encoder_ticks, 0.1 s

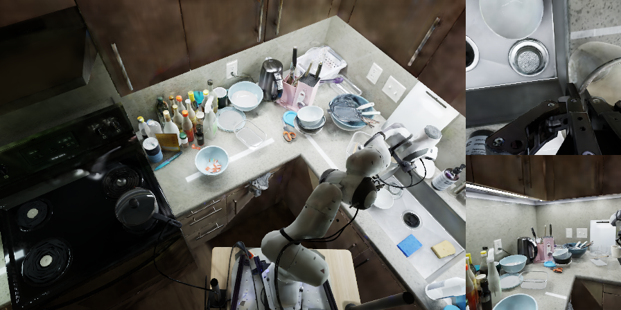R joints -33 61 -35 -56 37 117 4, 523 -637 124, 13 -10 -99, 91 40 8, 6. Camera -256 219 1456, 53 0 -85, 1 -100 0
1676,2747,1651,1414,2469,3382,2089,6

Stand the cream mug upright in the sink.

1689,2727,1649,1379,2464,3392,2080,0
